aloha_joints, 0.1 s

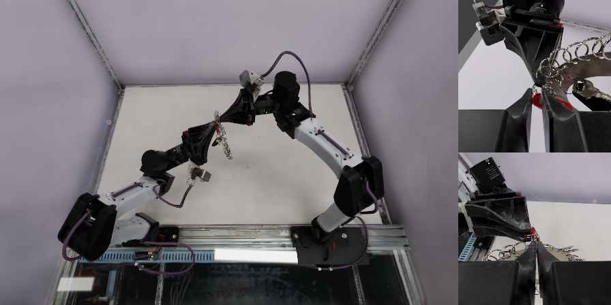R joints 29 92 79 12 -69 1, 285 33 347, -14 99 -1, 99 14 -3, 2. L joints -29 68 24 72 41 68, 257 66 332, 26 -89 36, 7 -36 -93, 11. Camera -178 8 951, 49 1 -87, 0 -100 -1
[-0.505, 1.187, 0.419, 1.265, 0.707, 1.185, 0.13, 0.502, 1.601, 1.376, 0.216, -1.207, 0.024, 0.02]

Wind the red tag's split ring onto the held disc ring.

[-0.505, 1.187, 0.419, 1.265, 0.707, 1.185, 0.12, 0.502, 1.601, 1.376, 0.216, -1.207, 0.024, 0.00]
